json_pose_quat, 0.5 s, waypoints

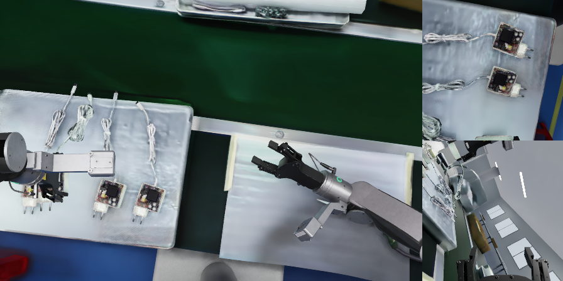R 355 -43 159, 31 92 22, 32 -33 89, 70. L 241 380 178, -1 0 -100, -98 -18 1, 59. Camera 193 56 981, 21 3 -98, 13 -99 0
{"right": {"position": [0.355, -0.043, 0.159], "rotation": [0.037, -0.227, -0.580, -0.782], "gripper": 0.070}, "left": {"position": [0.241, 0.380, 0.178], "rotation": [0.003, 0.770, -0.638, -0.001], "gripper": 0.059}}

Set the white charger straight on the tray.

{"right": {"rotation": [0.038, -0.227, -0.580, -0.781]}, "left": {"position": [0.244, 0.384, 0.176], "rotation": [0.000, 0.789, -0.614, -0.001], "gripper": 0.019}}
